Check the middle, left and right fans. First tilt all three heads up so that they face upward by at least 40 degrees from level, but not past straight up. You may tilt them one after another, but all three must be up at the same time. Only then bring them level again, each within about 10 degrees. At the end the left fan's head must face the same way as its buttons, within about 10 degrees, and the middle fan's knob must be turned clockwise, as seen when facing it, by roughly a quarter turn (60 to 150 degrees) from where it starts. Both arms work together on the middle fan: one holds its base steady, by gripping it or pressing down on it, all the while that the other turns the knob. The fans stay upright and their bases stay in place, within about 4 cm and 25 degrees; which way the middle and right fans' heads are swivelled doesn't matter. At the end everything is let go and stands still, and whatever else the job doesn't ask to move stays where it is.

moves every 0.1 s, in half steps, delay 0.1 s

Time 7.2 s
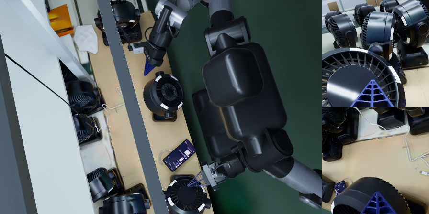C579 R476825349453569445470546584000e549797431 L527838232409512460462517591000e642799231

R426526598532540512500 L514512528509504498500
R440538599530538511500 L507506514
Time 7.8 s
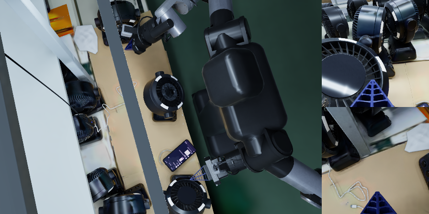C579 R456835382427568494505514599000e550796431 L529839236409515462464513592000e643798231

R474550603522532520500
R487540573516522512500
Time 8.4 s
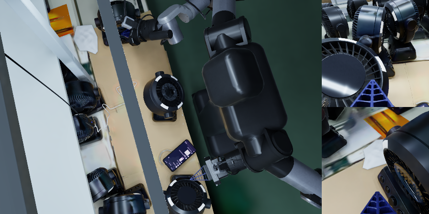C579 R452843399420558517523503597000e556804428 L529839236409515462464513592000e643798231

hold
hold
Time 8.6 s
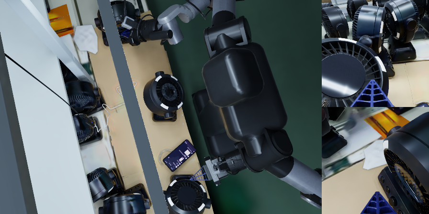C579 R452843399420558517523503597000e557804428 L529839236409515462464513592000e643798231

R497490522503504503500
R494478542507510506500
R492470553508514508500
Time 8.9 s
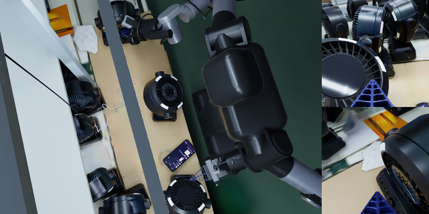C579 R451841403420556521526501597000e557804428 L529839236409515462464513592000e643798231

R490468553508512508500
R490464553508510508500
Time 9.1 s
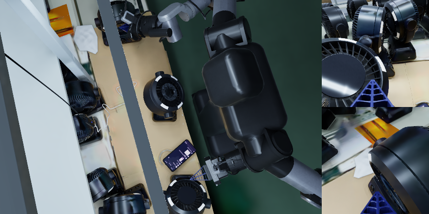C579 R450838408419553526530499595000e558804428 L529839236409515462464513592000e643798231

R488462553510508509500
R487468556510510509500
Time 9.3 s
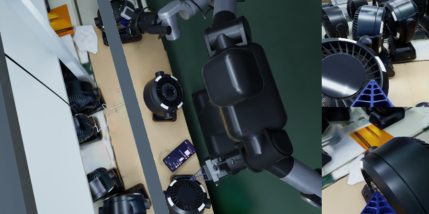C579 R449834413418550529532497595000e558803428 L529839236409515462464513592000e643798231

R486476560510510509500
R485488562511510507500
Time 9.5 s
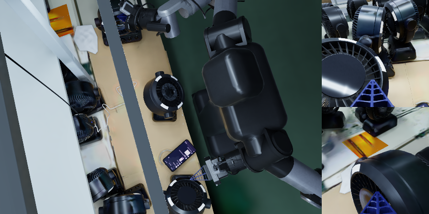C579 R448831419418546534536495593000e559803428 L529839236409515462464513592000e643798231

R485500566509510504500
R488508553505508503500
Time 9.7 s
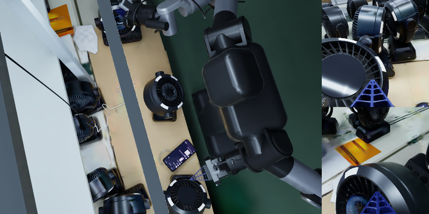C579 R446831425418543538539493592000e559803428 L529839236409515462464513592000e643798231

R492510541504508501500
R500510490504502507500
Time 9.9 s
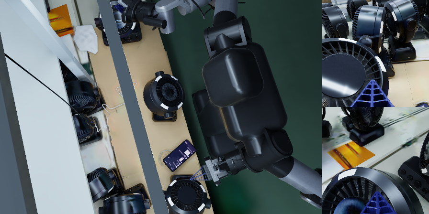C579 R445832429419542541541492591000e560804427 L529839236409515462464513592000e643798231

R507510442503496513500
R521528392500490516500
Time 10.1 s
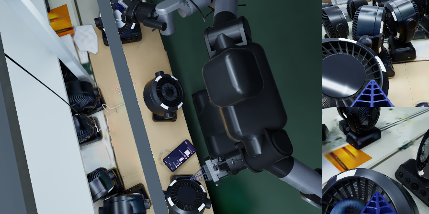C579 R446833424417537541541492591000e561809424 L529839236409515462464513592000e643798231

R532536372501488521500
R532542388497488514500
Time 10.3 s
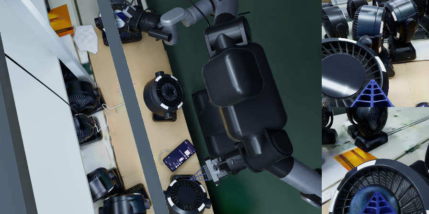C579 R449836412412529539539493592000e565816419 L529839236409515462464513592000e643798231

R526532422496492507500
R514516466
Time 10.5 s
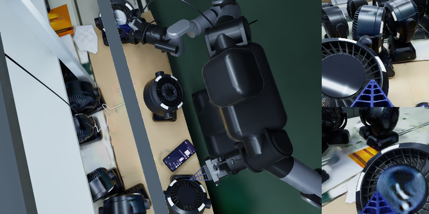C579 R451839404410526536536496593000e568820414 L529839236409515462464513592000e643798231

R505508487
hold
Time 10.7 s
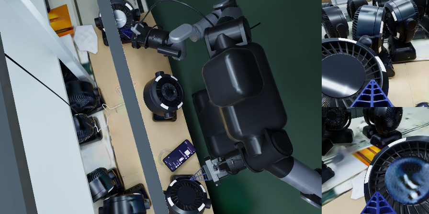C579 R452840403410527535535496593000e569821412 L529839236409515462464513592000e643798231

hold
R501520504504500499500 L501520496
R501540506507500497500 L500542492500500498500
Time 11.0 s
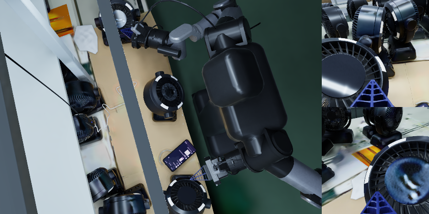C579 R452840403410525535535495593000e570822412 L529841236408515463464513593000e642799231

R503558507507502496500 L500554492
R501558506509502498500 L497554493499498498500
